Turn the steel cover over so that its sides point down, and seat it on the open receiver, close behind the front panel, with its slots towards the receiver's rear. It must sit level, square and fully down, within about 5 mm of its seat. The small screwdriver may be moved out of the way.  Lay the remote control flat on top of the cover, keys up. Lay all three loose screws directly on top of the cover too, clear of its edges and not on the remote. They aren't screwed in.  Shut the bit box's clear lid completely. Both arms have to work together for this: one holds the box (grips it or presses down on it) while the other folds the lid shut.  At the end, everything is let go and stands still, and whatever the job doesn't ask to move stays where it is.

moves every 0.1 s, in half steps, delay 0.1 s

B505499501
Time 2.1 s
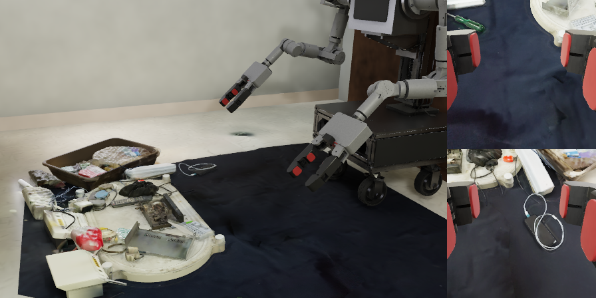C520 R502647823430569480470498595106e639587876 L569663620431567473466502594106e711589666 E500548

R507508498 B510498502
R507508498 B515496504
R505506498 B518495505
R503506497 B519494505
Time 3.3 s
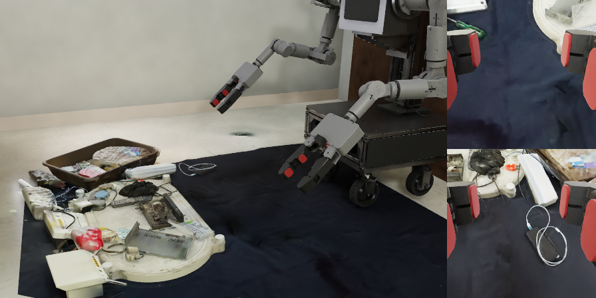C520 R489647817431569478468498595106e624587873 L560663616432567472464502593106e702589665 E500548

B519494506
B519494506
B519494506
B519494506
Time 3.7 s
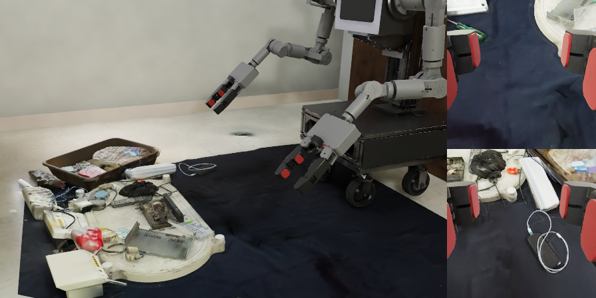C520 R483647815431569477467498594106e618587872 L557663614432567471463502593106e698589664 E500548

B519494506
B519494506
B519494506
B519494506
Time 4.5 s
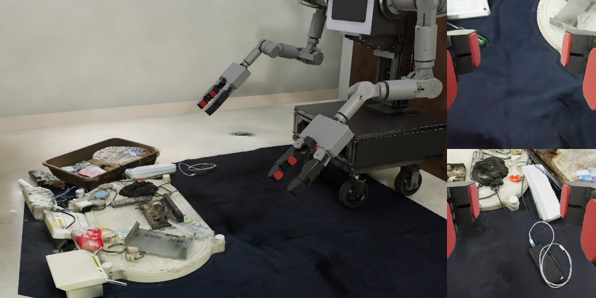C520 R473647809432569476465498594106e606587870 L550663610433567470461502592106e690589664 E500548

B519494506
B519494506
B519494506
B519493506
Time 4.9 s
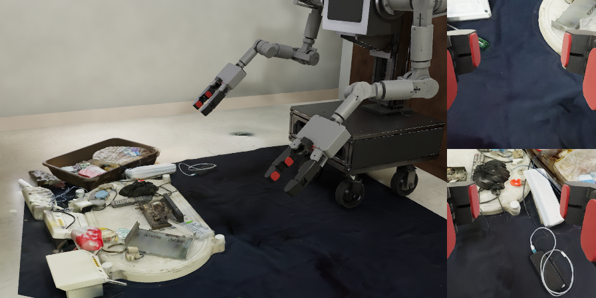C520 R467647806432569475464498593106e600587868 L547663608433567469460502592106e687589663 E500548

B519493506
B519493506
B519494506
B519494506
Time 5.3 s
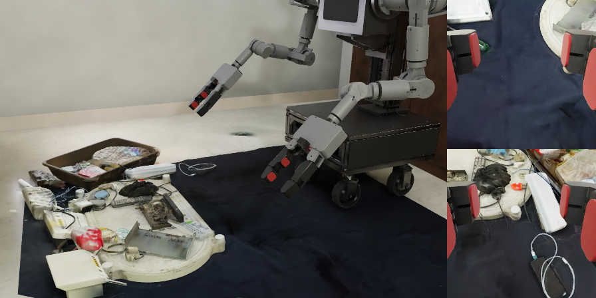C520 R462647804432569474463498593106e594587867 L544663606433567468459502591106e683589663 E500548

B519494506
B519494506
B519494506
B519494507
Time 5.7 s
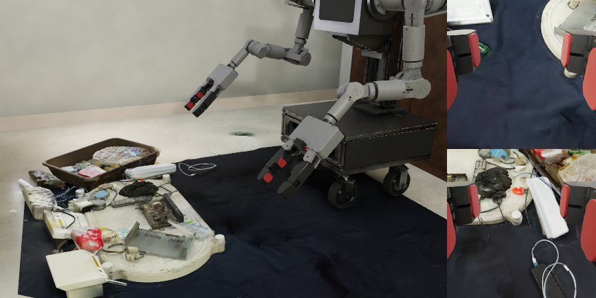C520 R457647801433569474462498592106e588587866 L541663604434567468458502591106e679589662 E500548

B519494506
B519494506
B519494506
B519494506
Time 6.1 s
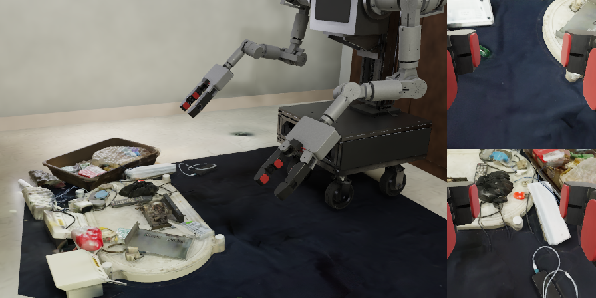C520 R452647798433569473461498592106e582587864 L538663602434567467457502590106e675589662 E500548

B519494506
B519494506
B519494507
B519494506
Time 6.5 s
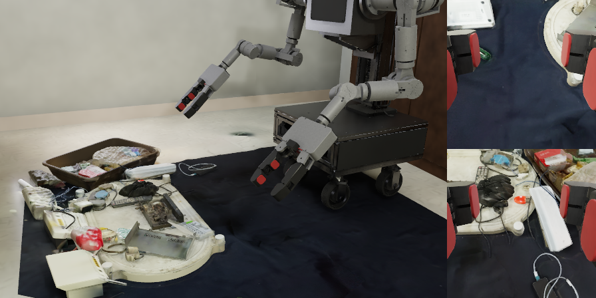C520 R446647795433569472460498592106e576587862 L534663600434567466456502590106e671589661 E500548

B519494506
B519494506
B519494506
B519494506
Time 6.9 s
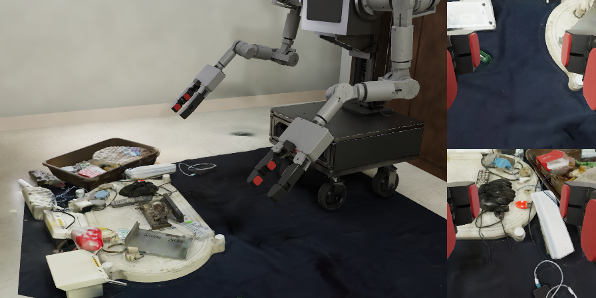C520 R441647792433569472459498591106e570587861 L531663598435567465455502589106e668589661 E500548

B519493507
B519493507
B518493506
B519494506
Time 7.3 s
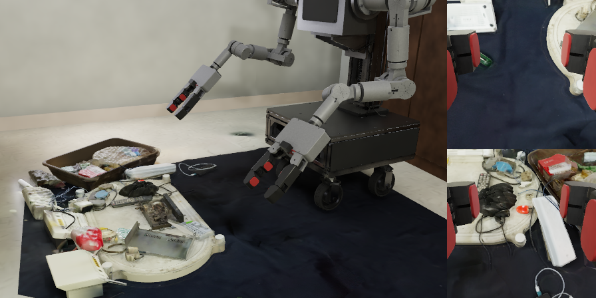C520 R436647789434569471458498591106e564587859 L528663596435567465454502589106e664589660 E500548

B519494506
B519494506
B519494506
B519494506
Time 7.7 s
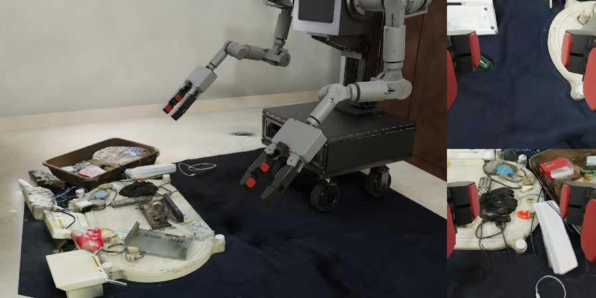C520 R431647786434569470457498590106e559587857 L525663594436567464453502588106e660589659 E500548

B519494506
B519494506
B519494506
B519494506
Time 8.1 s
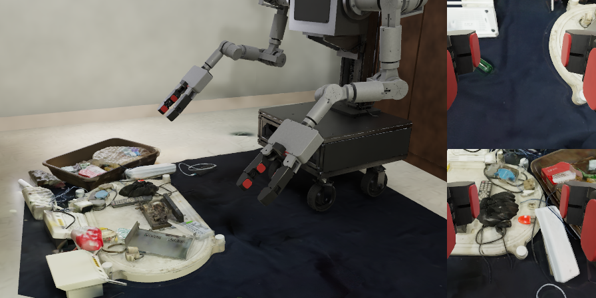C520 R426647783434569469456498590106e553587855 L522663592436567463452502588106e656589658 E500548

B519494506
B519494506
B519494506
B518494506
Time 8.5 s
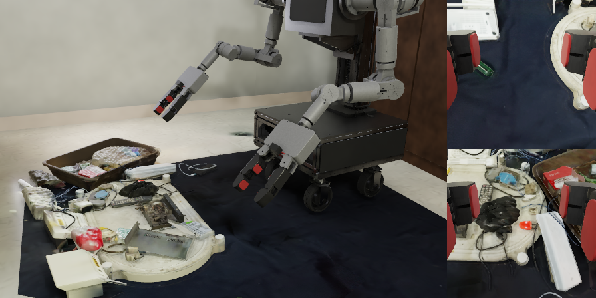C520 R421647779435569469455498589106e547587854 L519663590436567463451502587106e653589658 E500548

B518494506
B518494506
B519493507
B519493507
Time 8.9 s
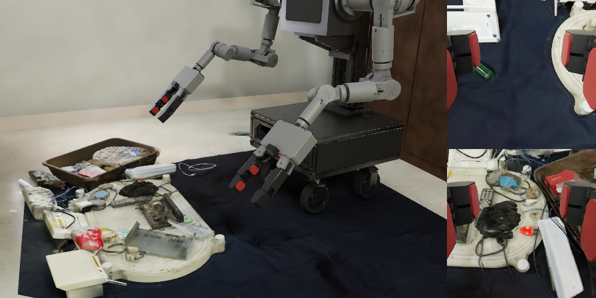C520 R416647776435569468454498589106e541587852 L516663587437567462450502587106e649589657 E500548

B519493506
B519494506
B519494506
B519494506
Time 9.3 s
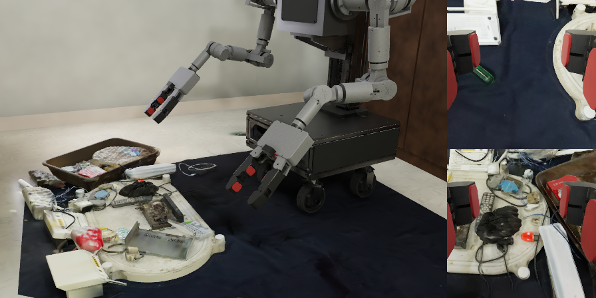C520 R411647773435569467453498588106e535587850 L513663585437567461449502586106e645589656 E500548

B519494506
B519494506
B519494506
B519494506
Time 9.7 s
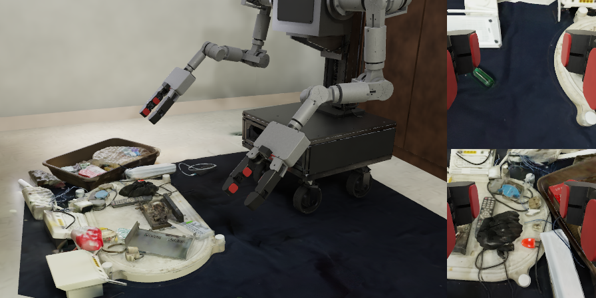C520 R406647769436569467452498588106e530587847 L510663583438567461448502586106e641589655 E500548

B519494506
B519494506
B519494506
B519494506
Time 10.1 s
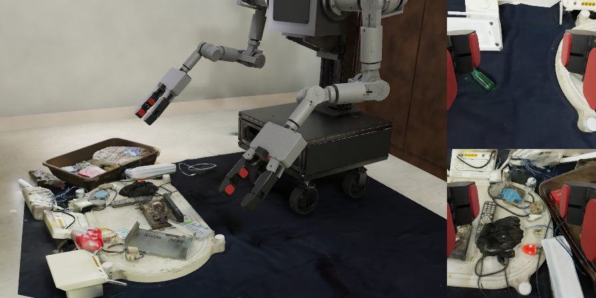C520 R401647766436569466451498587106e524587845 L507663580438567460448502585106e638589654 E500548

B518493506
B518493506
B518493506
B519494506
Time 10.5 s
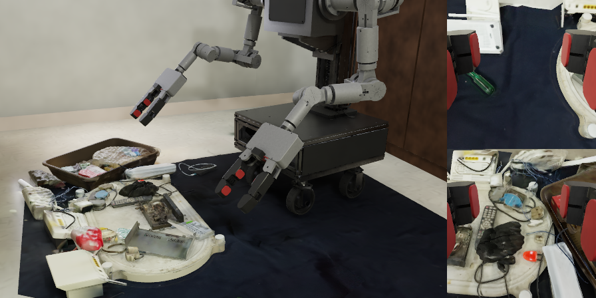C520 R396647763436569465451498587106e518587843 L504663578438567459447502585106e634589653 E500548

B519494507
B519494506
B519494506
B519494506
